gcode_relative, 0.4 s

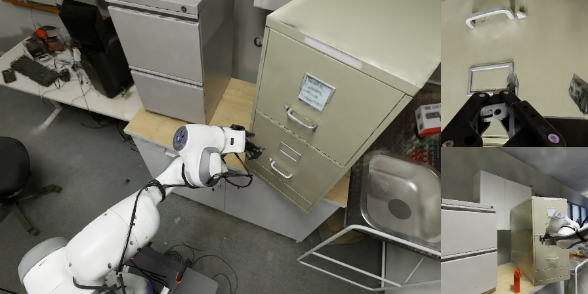R 626 -262 367, 65 -48 -60, 61 79 3, 55. Camera 97 -355 1103, 51 24 -83, 42 -91 0

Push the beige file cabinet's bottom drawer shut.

G91 G1 X-13.3 Y5.1 Z2.9 A0.0 B0.0 C0.0 S54.8
